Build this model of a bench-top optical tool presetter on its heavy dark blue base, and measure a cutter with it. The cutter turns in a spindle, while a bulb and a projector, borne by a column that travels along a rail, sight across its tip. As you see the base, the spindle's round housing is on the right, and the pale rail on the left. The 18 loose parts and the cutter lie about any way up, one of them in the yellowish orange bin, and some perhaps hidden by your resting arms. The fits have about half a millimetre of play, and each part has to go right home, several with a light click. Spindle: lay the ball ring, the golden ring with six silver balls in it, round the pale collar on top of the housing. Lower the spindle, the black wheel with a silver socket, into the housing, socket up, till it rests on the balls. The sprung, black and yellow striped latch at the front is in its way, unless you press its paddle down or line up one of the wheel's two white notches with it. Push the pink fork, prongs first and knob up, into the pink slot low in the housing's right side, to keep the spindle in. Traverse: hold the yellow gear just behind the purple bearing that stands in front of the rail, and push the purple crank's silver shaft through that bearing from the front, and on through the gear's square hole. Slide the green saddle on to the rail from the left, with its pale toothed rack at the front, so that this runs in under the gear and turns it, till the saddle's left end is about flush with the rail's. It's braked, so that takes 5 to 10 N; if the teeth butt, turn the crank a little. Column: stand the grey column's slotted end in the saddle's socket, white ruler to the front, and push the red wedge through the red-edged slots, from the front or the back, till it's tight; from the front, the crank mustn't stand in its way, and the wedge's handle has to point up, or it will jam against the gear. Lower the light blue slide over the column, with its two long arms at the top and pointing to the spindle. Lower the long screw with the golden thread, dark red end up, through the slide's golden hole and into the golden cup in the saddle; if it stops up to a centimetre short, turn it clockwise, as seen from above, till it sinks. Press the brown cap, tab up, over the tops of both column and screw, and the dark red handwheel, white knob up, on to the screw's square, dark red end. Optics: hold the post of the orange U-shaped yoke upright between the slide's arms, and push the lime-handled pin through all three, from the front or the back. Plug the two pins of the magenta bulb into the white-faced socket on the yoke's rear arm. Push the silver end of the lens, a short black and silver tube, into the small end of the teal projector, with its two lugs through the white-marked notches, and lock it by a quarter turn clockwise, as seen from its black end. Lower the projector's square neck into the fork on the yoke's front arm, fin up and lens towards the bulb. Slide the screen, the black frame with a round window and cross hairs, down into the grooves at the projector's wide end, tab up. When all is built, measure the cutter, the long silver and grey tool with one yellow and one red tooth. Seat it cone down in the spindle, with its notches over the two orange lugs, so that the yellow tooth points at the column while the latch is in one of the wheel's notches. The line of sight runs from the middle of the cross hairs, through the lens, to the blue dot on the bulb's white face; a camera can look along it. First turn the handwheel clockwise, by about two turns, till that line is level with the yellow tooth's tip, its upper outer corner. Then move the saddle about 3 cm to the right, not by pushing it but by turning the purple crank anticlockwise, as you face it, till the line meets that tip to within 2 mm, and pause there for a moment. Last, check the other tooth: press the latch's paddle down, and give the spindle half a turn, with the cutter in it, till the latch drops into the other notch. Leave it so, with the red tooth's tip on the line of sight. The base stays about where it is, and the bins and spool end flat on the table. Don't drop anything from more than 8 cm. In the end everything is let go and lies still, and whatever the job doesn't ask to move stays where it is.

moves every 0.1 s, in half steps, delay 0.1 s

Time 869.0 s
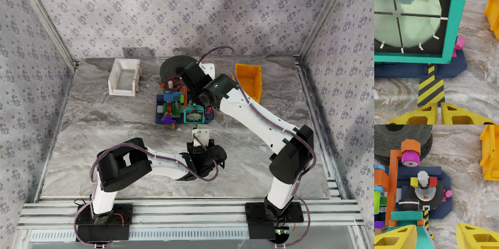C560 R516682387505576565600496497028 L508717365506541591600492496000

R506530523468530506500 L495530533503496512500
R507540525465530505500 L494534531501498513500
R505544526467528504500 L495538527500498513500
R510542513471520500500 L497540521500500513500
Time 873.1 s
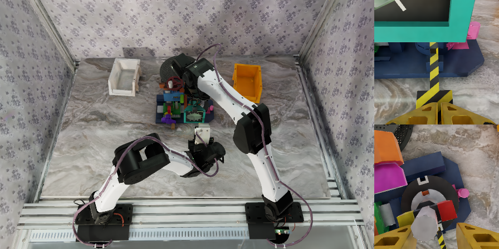C560 R514706398516589543597494477028 L508727372502541591600499498000

R496474515512498508500 L492532497
R498478510509498505500 L492530497
R497482503505498502500 L492526497
R497490499 L490526498497504503500
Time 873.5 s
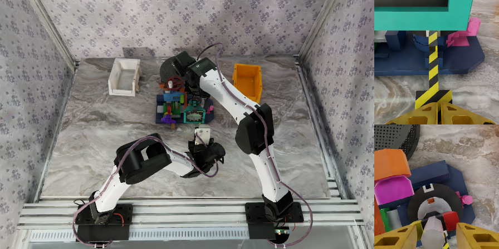C560 R513703400513587547597499477028 L508728372502540592600498498000

L489526496495504504500
L489526496496504506500
L489526496496502506500
L489526496494502507500
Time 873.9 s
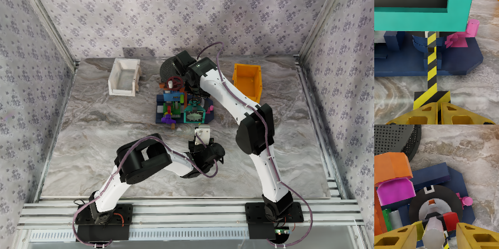C560 R513703400513587548597498477028 L508728372503539592600497498000

L489524496494502507500
L489524496493502510500
L488524497493502510500
L488524497493502510500
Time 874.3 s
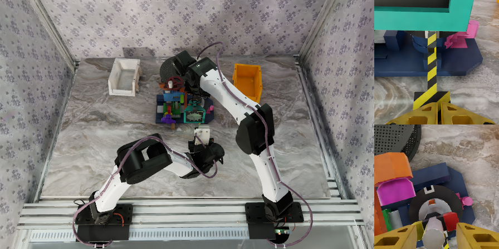C560 R513703400513587548597498477028 L508728372503539592600496498000

L488522497495502509500
L489520496495500509500
L489522496493500510500
L489520496493500510500
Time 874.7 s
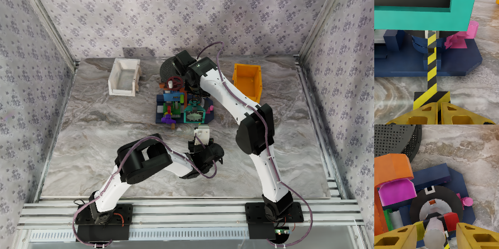C560 R513702401512587548597499477028 L508728372504538592600496498000

R503502497 L489520496493500510500
R502502499 L489520496493500510500
L489520496493500510500
L489520496493500510500
R501506497 L489522496493500510500
R501506497 L489520496493500510500
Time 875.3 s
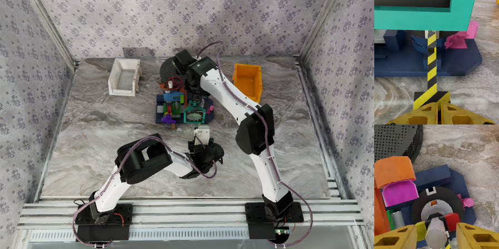C560 R513702401512587548597499477028 L508728372504538592600496498000

R502506499 L489520496493500510500
R498506496497498499500 L489520496493500510500
R493506494498496501500 L489520496493500510500
R493506494498496501491 L489520496493500510500
R496506495498498501491 L489520496493500510500
R497506493496498500495 L489522496493500510500
R497506493 L489520496493500510500
R496506495 L489520496493500510500
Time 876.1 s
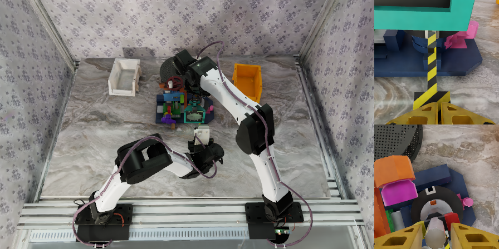C560 R513702400512587548597499477020 L508728372504538592600496498000

R494506496 L489520496493500510500
R495504498498498501486 L489520496493500510500
R493504499498498501486 L489520496493500510500
R493504499498498501492 L489520496493500510500
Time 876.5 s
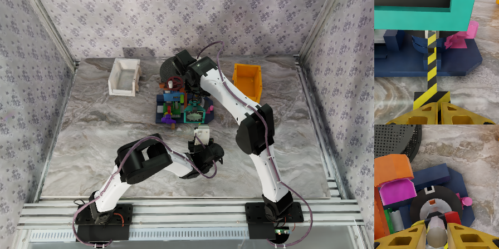C560 R513702400513587548597499477014 L508728372504538592600496498000

R495504498498498501492 L489520496493500510500
R495506498498498501492 L489520496493500510500
R495506498 L489520496493500510500
R495506498 L489520496493500510500
R495506498 L489520496493500510500
R495506498 L489520496493500510500
R495506498 L489520496493500510500
R495506498 L489522496493500510500
R495506498 L489520496493500510500
R497506497 L489520496493500510500
R495506498 L489520496493500510500
R497504497 L489520496493500510500
R497504499 L489520496493500510500
R497504499 L489520496493500510500
R497504499 L489520496493500510500
L489520496493500510500
L489520496493500510500
L489520496493500510500
L489520496493500510500
R500506500498494501505 L489520496493500510500
R500512500498490501500 L489520496493500510500
R502512499498478501500 L489520496493500510500
